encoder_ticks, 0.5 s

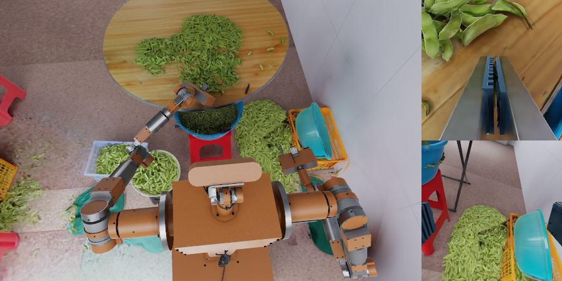R joints 69 -70 -83 -118 13 29 -8, 386 -398 -53, 93 -1 -36, 9 -96 28, 88. L joints -138 -97 142 -75 -26 71 -12, 672 -3 41, 46 -43 -78, -70 -72 -1, 2. Camera -146 36 1105, 46 -3 -89, -9 -100 -2
2830,1253,1100,702,2191,2374,1960,88,476,944,3659,1199,1753,2860,1915,2

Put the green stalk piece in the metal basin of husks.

2827,1256,1101,705,2193,2369,1961,88,475,997,3667,1140,1697,2887,1920,0
